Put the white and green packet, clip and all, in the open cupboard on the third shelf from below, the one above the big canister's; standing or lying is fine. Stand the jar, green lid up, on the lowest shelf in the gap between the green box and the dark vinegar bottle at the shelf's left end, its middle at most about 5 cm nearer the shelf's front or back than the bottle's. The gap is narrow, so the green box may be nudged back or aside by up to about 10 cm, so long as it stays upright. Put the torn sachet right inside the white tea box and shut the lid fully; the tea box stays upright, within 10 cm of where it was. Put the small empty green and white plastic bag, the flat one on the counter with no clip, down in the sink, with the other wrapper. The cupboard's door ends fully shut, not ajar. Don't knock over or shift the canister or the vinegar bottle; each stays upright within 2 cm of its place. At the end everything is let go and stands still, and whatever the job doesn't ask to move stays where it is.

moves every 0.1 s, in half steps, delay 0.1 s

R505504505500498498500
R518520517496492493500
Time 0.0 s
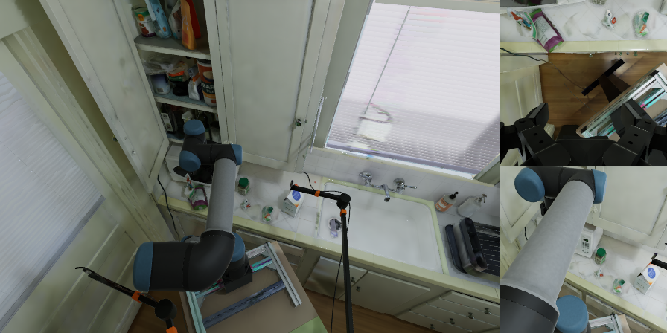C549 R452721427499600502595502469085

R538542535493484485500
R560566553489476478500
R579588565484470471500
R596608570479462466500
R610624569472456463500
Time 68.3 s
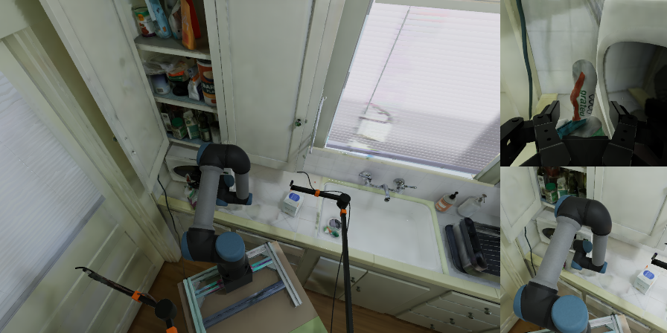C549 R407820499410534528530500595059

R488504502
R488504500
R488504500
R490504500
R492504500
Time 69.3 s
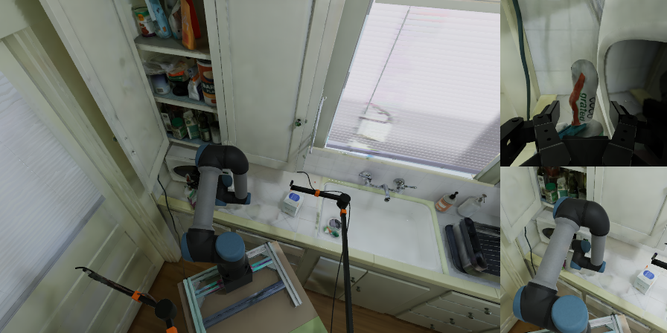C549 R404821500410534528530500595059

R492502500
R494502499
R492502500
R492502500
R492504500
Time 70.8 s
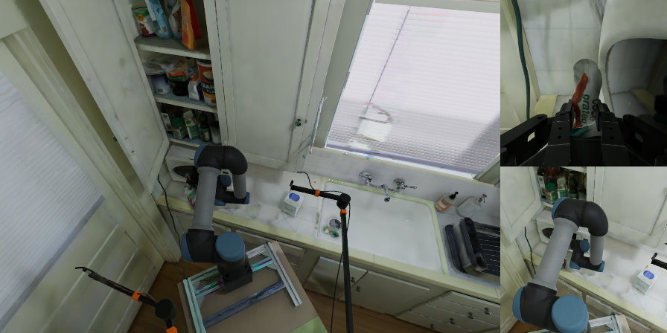C549 R402822500410534528530500595023

hold
hold
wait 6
R501470487
R505440474
R505414464
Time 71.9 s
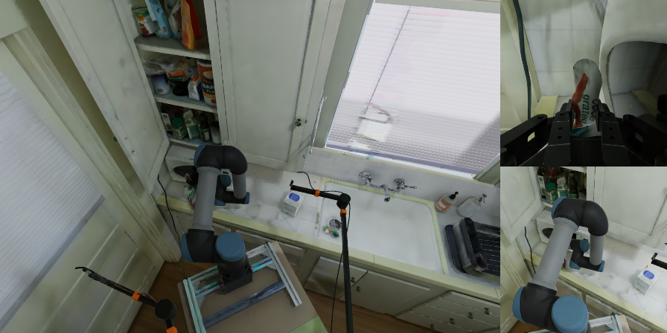C549 R402819499410535528530501595023

R506410468
R504398481502506500490
R503388493502514498490
R501376504502520498490
R497374505499520496490
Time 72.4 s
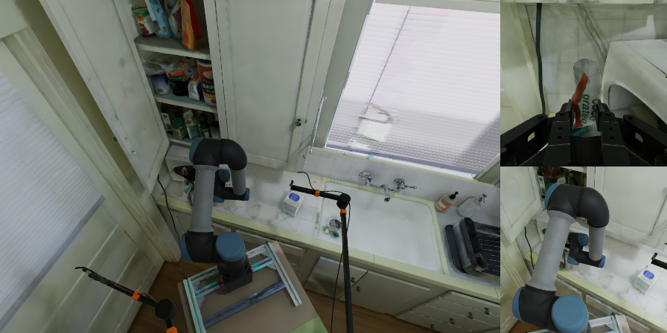C549 R403794494413535534536499593023

R497372505500520498490
R495374505499520496490
R495374505502520498490
R495374505501520496490
R497374505500520498490
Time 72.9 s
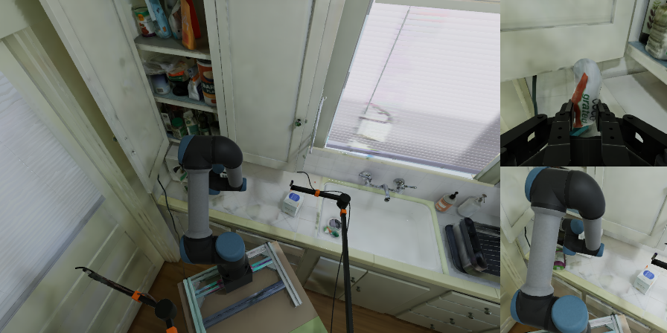C549 R402768495419537546549498587023

R495374505499520496490
R495374505500520498490
R495374503501520496490
R497374505500520498490
R495374505501520496490
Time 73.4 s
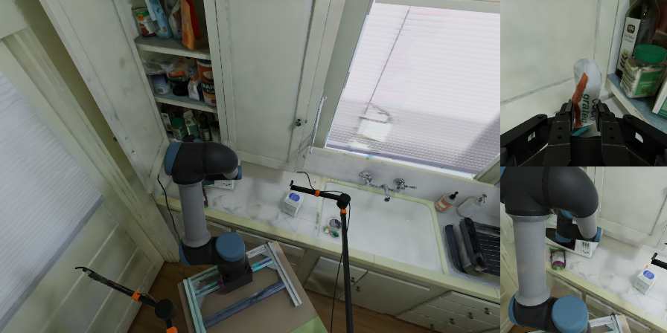C549 R402739496428538558562497579023

R495372507500520498490
R495372505501520496490
R497372507502520498490
R495372507501520496490
R495370507502520498490
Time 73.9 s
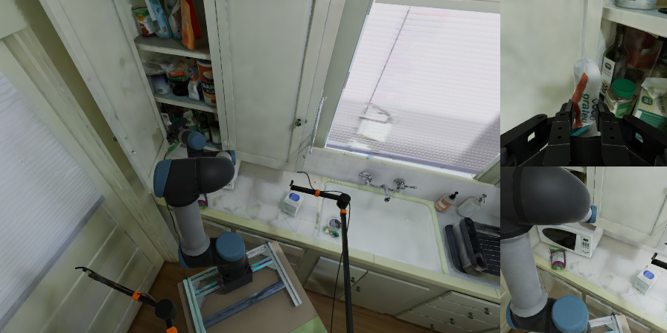C549 R401708498440540570574495567023

R495370507500520498490
R497372507502520498490
R497372507502520498490
R497370505501520496490
R495370505500520498490
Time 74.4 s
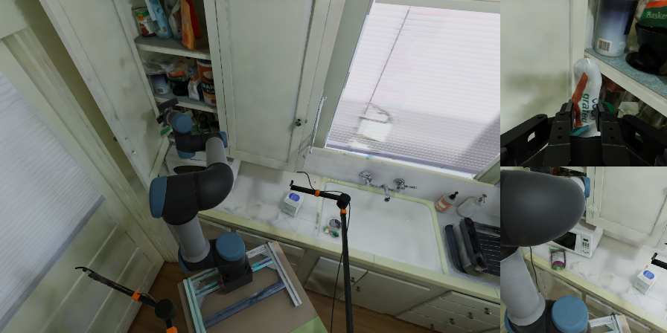C549 R400682499451540577583493556023

R495370505499520496490
R495372505502520498490
R497370505501520496490
R497370505502518498490
R497370507502518498490
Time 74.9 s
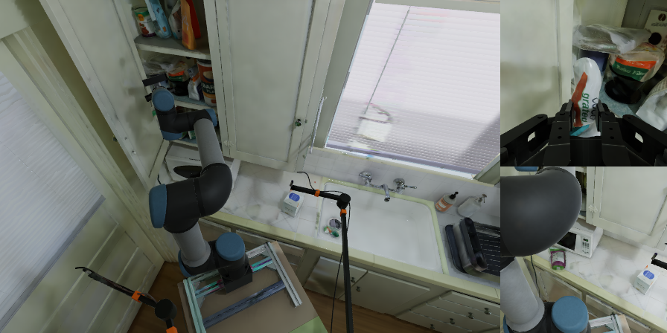C549 R400653500465541584590491542023

R495374507502520498490
R495376507499520496490
R495378507499520496490
R496378509499520496490
R494378509502520498490
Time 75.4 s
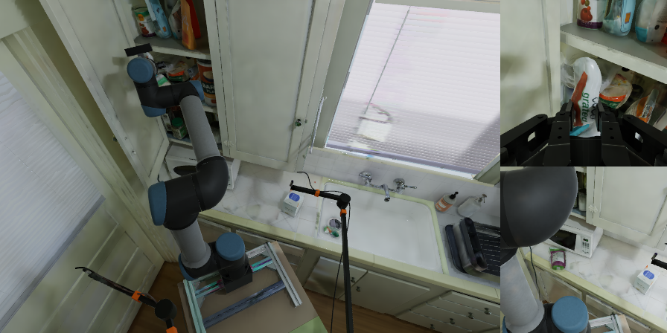C549 R399624501479541589595488528023

R496426509500514498490
R497472507
R499508504
R496506503
R497506505
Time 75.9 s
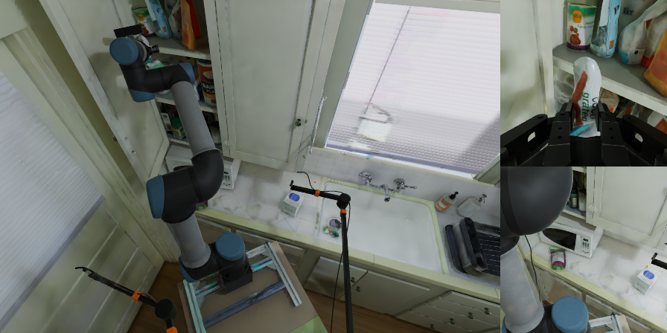C549 R399611502486541590597488521023

R496504503
hold
hold
hold
R519468521509508504490
R558398555532530516490
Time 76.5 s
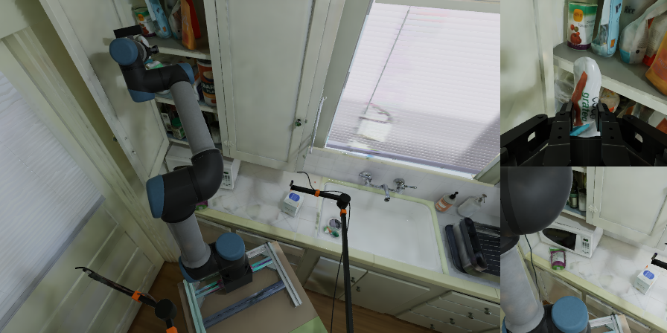C549 R399611503486540590597488520023

R599338575552550526490
R598352561548548527490
R559422529526526515490
R520480508507508505490
R504500501
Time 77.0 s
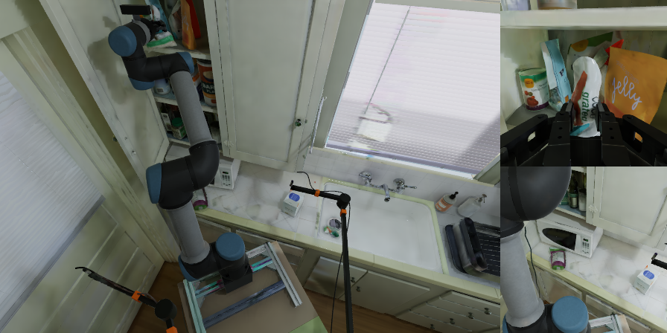C549 R414587513507515599600500493023

R504498501
hold
hold
R501502514
R501502524
R499502535
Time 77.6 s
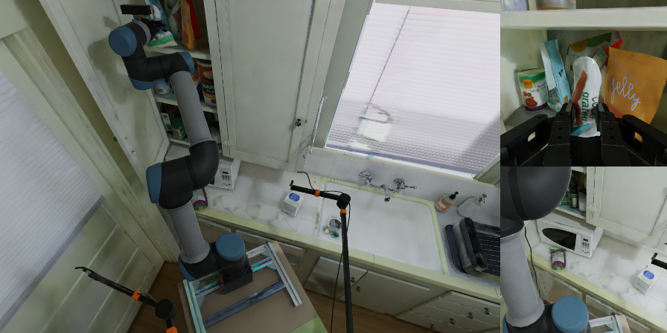C549 R414587514507514599600500492023

R501502535
R499502535
R501502535
R499502535
R500502531
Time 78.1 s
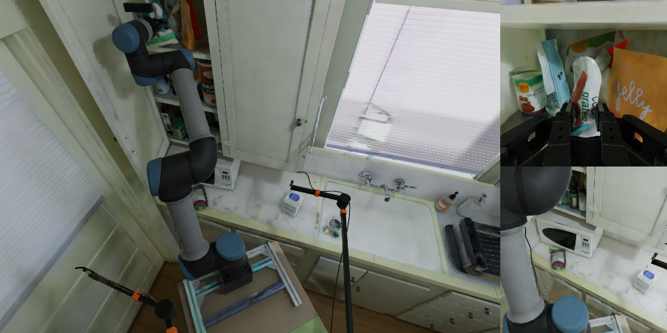C549 R414587522508514599600500492023

R500502531
R500502531
R501502533
R500502529
R501500526
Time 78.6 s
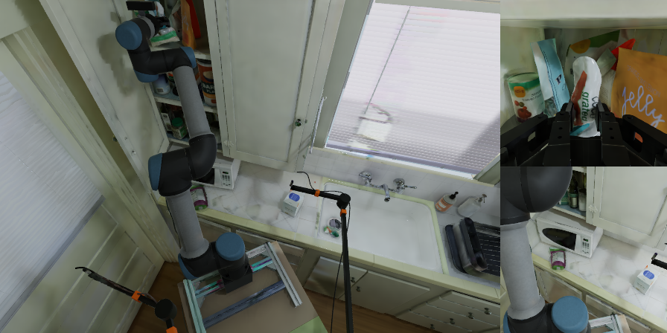C549 R413588529508514599600500492023

R501500524
R503500522
R502502518
R501502516
R499502516
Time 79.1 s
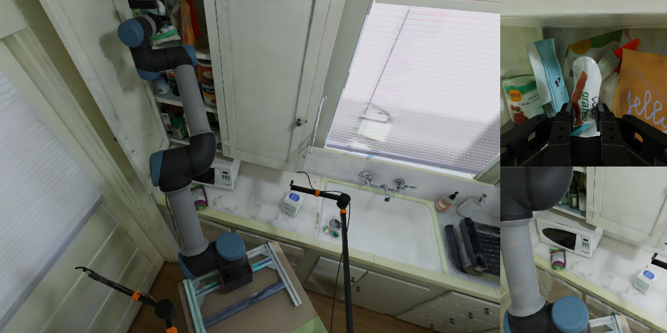C549 R413588533508514599600500492023

R501500516
R501502514
R502500512
R500502510
R502504510
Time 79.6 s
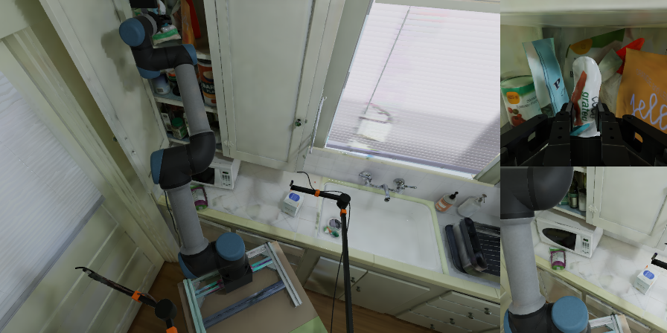C549 R413588536508514599600500492023

R500506508
R502504508
R501502506
R501502506
R501504506
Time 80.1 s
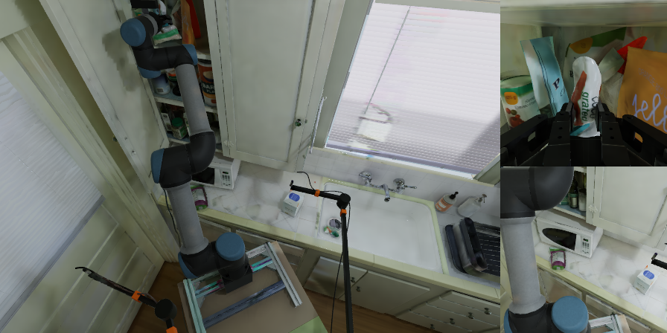C549 R413589537508514599600500492023

R499504506
R501504506
hold
R501502504
R501504504
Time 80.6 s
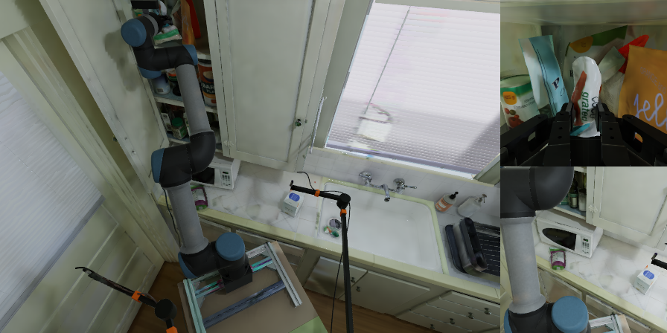C549 R413590538508514599600500492023

R501504504
R501504504
R500500502
hold
R502500502500498500532
R502498502500498500532
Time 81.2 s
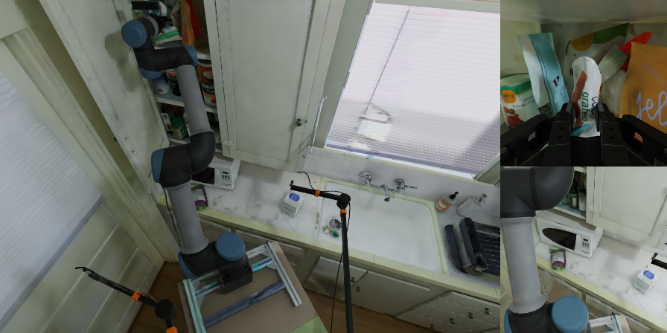C549 R413591539507515599600500493023

R502498500500500500532
R502496498502500500524
R502498498502500500512
hold
R500496498
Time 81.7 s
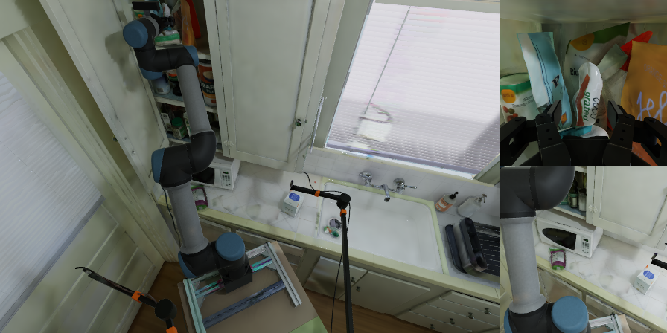C549 R413591539507514599600500493055

hold
hold
hold
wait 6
R496502491498500502500
R487502466493502506500
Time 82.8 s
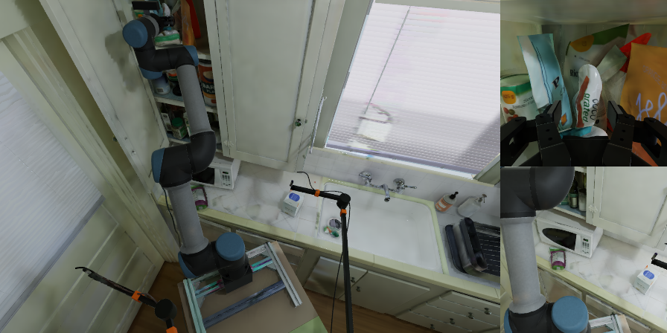C549 R413591539507514599600500493055

R473504428486504511500
R464506383480506514500
R462514345477508515500
R471522310477510515500
R484532285476512513500
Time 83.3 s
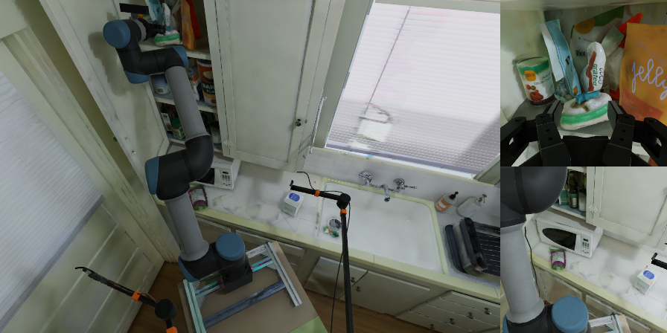C549 R406594518509528596599507488055

R503544269478514513500
R523554264479516508500
R540562271483516506500
R555568291486514503500
R562566316490512500500
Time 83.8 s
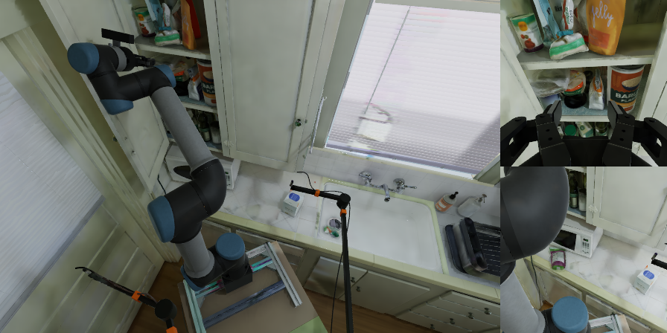C549 R410608463518545587596511475055

R561560349494510499500
R550546387498508498500
R534530430
R518512470
R506502491
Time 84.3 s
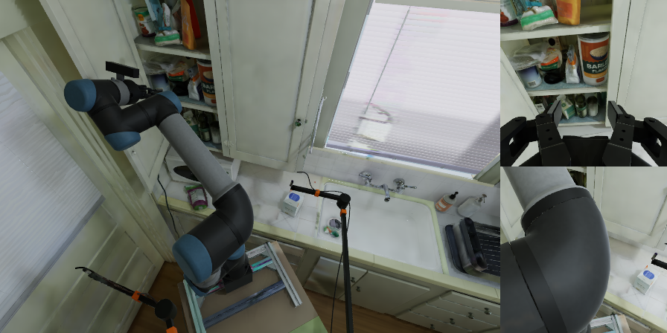C549 R420618441523547585595509469055

hold
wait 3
R487518499
R448570496496500499500
R400642488493498497500
R361706468493496493500
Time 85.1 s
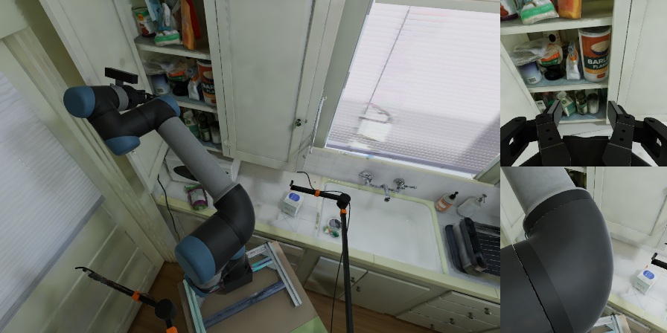C549 R415625440523548585595509469055

R351746439494494491500
R361756412498492490500
R391740398502492489500
R427696403504492491500
R459628431503494493500
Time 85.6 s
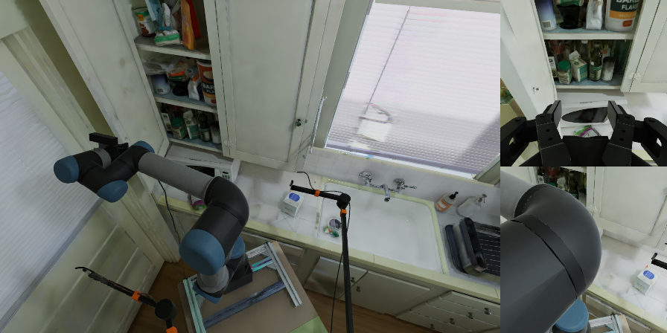C549 R386677423522548585597502474055

R483560469
R494516493
R498504500
hold
hold
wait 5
